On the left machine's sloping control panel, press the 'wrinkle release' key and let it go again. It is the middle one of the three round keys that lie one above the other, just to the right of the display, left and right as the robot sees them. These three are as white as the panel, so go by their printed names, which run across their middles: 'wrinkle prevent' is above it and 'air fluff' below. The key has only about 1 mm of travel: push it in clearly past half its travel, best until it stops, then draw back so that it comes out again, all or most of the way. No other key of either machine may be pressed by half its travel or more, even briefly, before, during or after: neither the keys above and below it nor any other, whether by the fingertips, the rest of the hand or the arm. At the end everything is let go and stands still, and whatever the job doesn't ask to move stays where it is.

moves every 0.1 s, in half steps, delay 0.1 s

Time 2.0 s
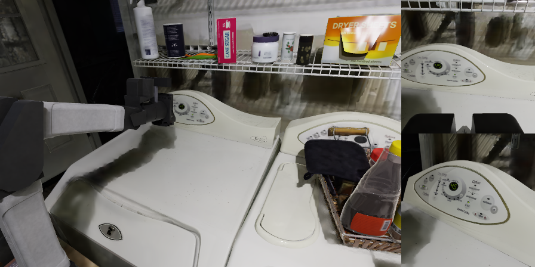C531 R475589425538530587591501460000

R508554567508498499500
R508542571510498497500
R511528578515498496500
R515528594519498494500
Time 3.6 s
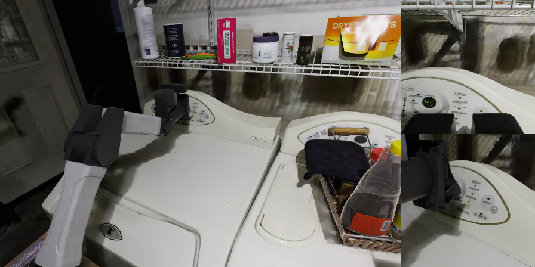C531 R486597462537507593593502463000

R495562528492498503500
R495564526490498503500
R495568524487498505500
R493572523487498505500
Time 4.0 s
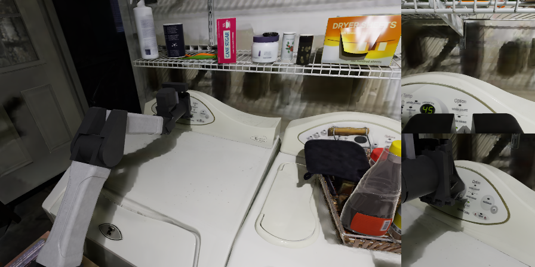C531 R487595466537503593593502463000

R492576517485498506500
R489582511483498506500
R489584507481498506500
R487584507481498506500
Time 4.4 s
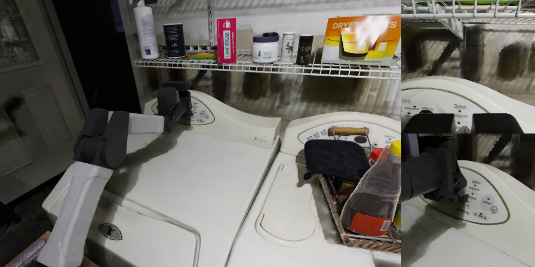C531 R487595467537502593593502463000

R487584507481498508500
R487584507481498508500
R489578505483498506500
R492556501487498505500
R498524498494500503500
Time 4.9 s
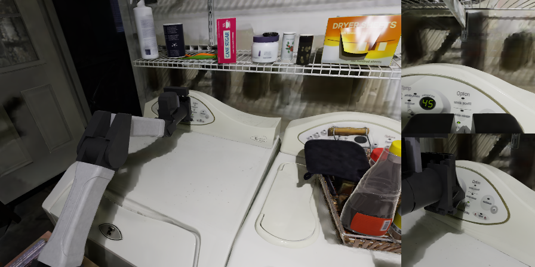C531 R485605468536510593593502464000

hold
R502490498
R502490498
R502490498
R502492498
R502492498
R502492498
R502492498
R502492498
R502492498
R502492498
R502492498
R502492498
R500492500
R500494500
R500494500
R502494504
R503492512
R504492517
R505490523
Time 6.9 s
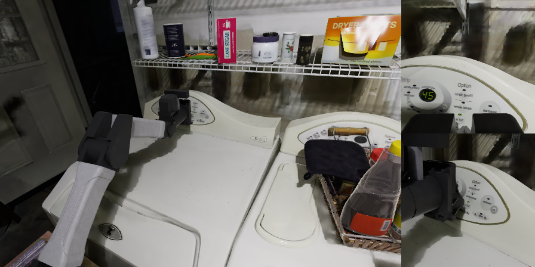C531 R485605468536510593593502464000

R505504525
R503528523
R504554521490500503500
R502568518485500504500
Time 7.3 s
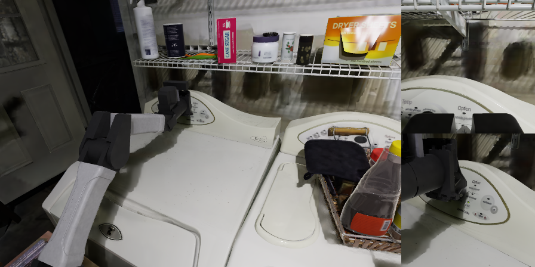C531 R486596471536504593593502464000

R500566514485500504500
R499556512487500505500
R499546510492500503500
R499542510492500503500
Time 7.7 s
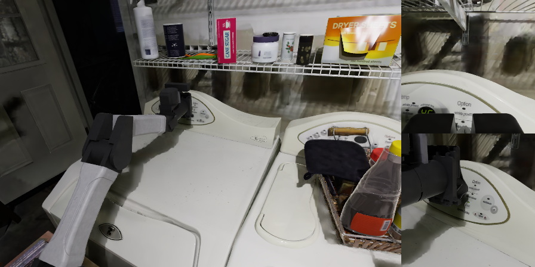C531 R487599472536507593593502464000

R499544510492500503500
R499544510492500503500
R499544512492500503500
R501534512494500501500
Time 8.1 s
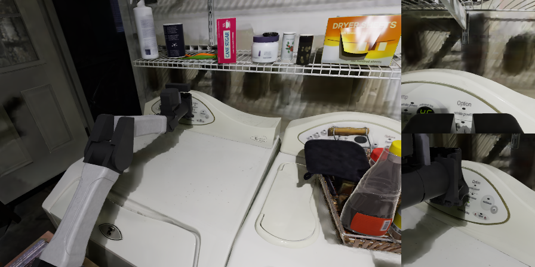C531 R487602473536508593593502464000

R501518512
R501500512
R501490510
R499490508
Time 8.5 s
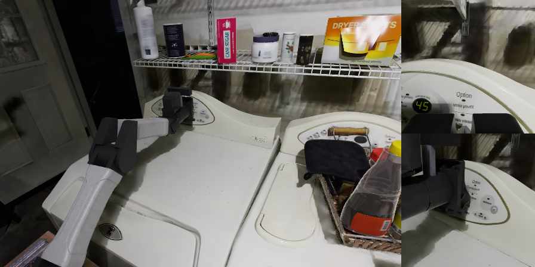C531 R488606474536511593593502464000

R498498504
R498504502
R498506502
R498506504
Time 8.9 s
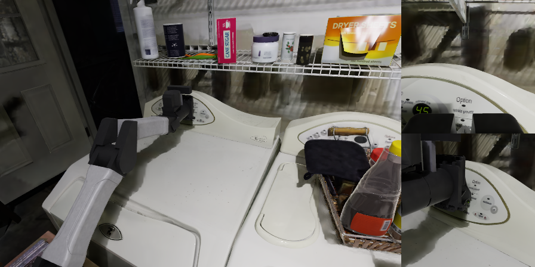C531 R488604475536510593593502464000

R497506506
R499504506
R499500508
R501496508
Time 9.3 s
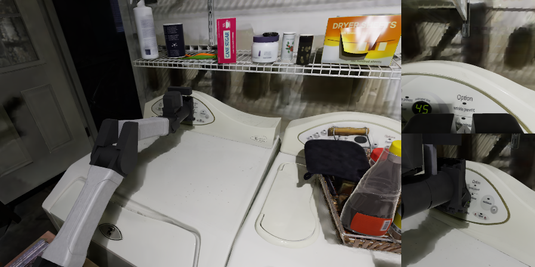C531 R488606476536511593593502464000

R503494508
R503496506
R503498506
R503500506
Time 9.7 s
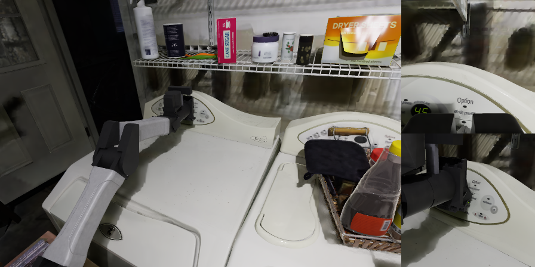C531 R488606477536510593593502464000

R503500506
R503500506
R503500506
R503500506
